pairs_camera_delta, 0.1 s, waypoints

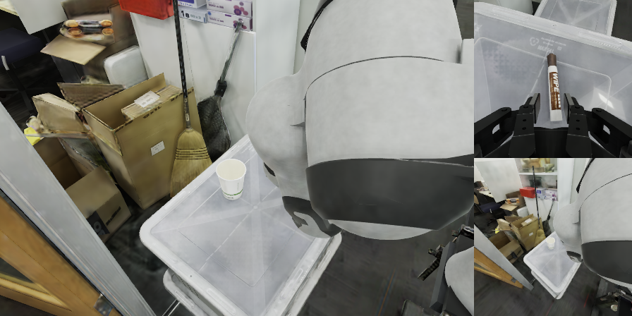R 164 68 873, 24 20 95, 94 19 -28, 31. Camera 727, -5 -71 -70

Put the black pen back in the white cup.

position x=+5 y=+12 z=+9 rotation rx=+0.0 ry=-2.1 rz=-1.3 grip=-1
